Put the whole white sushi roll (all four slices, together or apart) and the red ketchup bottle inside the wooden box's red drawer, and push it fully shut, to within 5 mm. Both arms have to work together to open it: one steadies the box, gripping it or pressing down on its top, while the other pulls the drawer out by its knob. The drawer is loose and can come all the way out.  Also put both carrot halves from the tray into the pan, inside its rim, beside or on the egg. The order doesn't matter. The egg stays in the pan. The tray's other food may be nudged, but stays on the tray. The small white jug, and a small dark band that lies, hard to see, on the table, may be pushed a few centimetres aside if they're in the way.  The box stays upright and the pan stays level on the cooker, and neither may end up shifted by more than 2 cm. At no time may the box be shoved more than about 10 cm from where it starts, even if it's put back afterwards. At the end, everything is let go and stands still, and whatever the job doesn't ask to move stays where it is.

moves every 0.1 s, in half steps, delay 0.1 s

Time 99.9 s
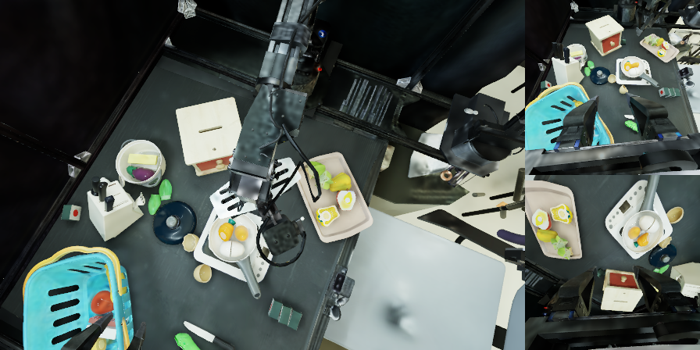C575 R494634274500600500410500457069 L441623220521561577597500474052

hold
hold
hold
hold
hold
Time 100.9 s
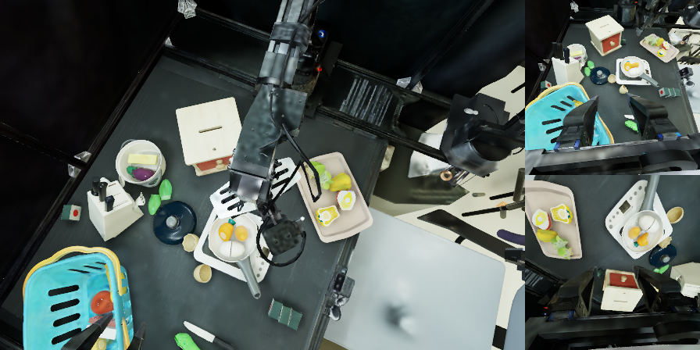C575 R494634274500600500410500457069 L441623220521561577597500474052

done
